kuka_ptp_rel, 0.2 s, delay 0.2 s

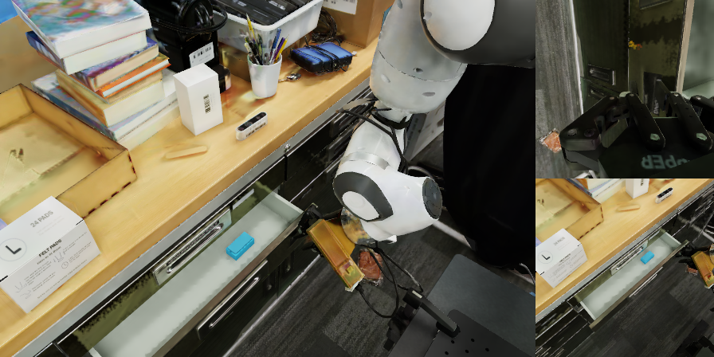R joints -19 38 2 -132 143 149 -74, 483 -97 149, 60 17 -78, 79 1 61, 25. Camera 165 355 935, 47 -50 -73, -73 -69 0

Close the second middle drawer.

PTP_REL {A1 0.08, A2 3.03, A3 -0.27, A4 2.87, A5 0.18, A6 -5.02, A7 -0.97}
GRIP(25.2)
